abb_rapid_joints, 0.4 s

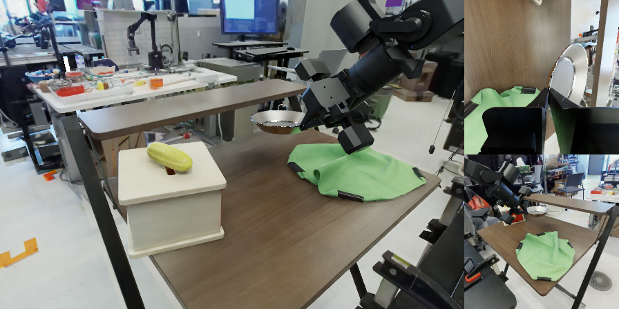R joints -2 118 78 -12 -7 -89, 523 -2 136, 63 9 -77, 78 -6 63, 1. Camera 213 429 335, 69 -55 -46, -61 -79 3
MoveAbsJ [-2.2,117.6,78.5,-11.6,-6.6,-88.5], vmax, fine, tool0;
g_MoveTo 0.7;

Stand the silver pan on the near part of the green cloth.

MoveAbsJ [-3.0,116.1,72.3,-7.8,-1.0,-80.8], vmax, fine, tool0;
g_MoveTo 0.0;
